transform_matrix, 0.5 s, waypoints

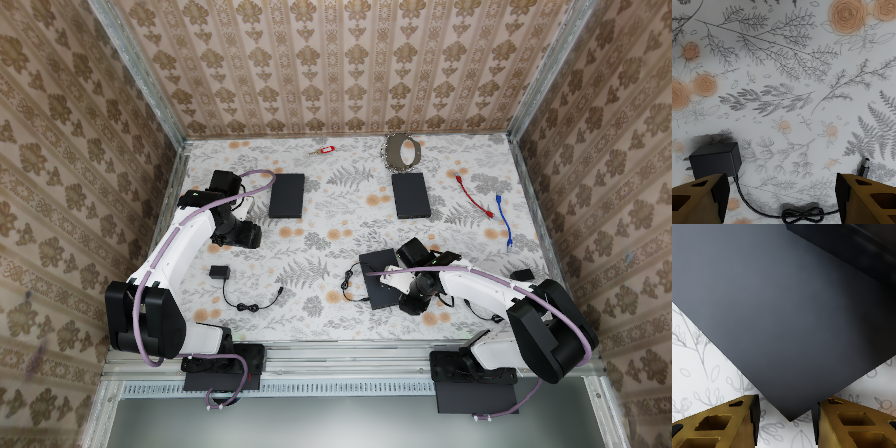R 162 -163 23, 4 16 -99, 91 -41 -3, 29. L 268 274 141, 21 -2 -98, -11 -99 0, 56. Camera -161 -9 975, 50 5 -86, 4 -100 -3
right matrix: 0.413 0.910 0.042 0.162 0.896 -0.414 0.160 -0.163 0.163 -0.028 -0.986 0.023; gripper: 0.029
left matrix: 0.972 -0.111 0.207 0.268 -0.109 -0.994 -0.021 0.274 0.208 -0.002 -0.978 0.141; gripper: 0.056

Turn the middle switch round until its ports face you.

right matrix: 0.755 0.638 0.151 0.165 0.619 -0.770 0.157 -0.088 0.216 -0.025 -0.976 0.030
left matrix: 0.972 -0.111 0.207 0.269 -0.109 -0.994 -0.021 0.274 0.208 -0.002 -0.978 0.142
